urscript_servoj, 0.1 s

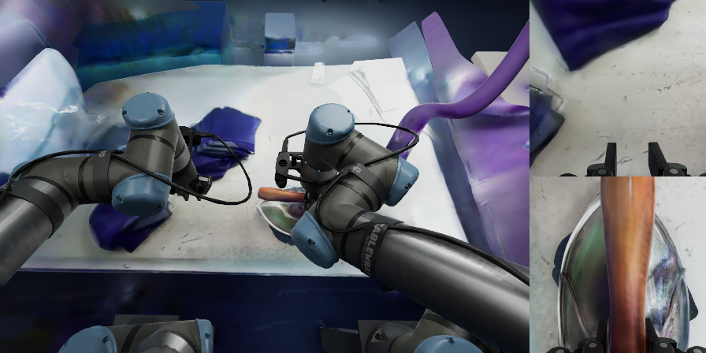R joints -42 -86 -128 -59 90 -35, 359 -106 111, 0 -1 -100, 99 -13 0, 31. L joints -85 -79 -131 -62 91 4, 360 205 126, -1 0 -100, 1 -100 0, 29. Camera 76 2 746, 49 2 -87, 2 -100 -1
servoj([-0.7379, -1.4961, -2.2317, -1.0224, 1.5675, -0.6030]) # right
rq_move(165) # right
servoj([-1.4884, -1.3716, -2.2866, -1.0840, 1.5848, 0.0782]) # left
rq_move(169) # left

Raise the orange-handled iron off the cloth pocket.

servoj([-0.7375, -1.4881, -2.2232, -1.0297, 1.5667, -0.6026]) # right
rq_move(255) # right
rq_move(168) # left
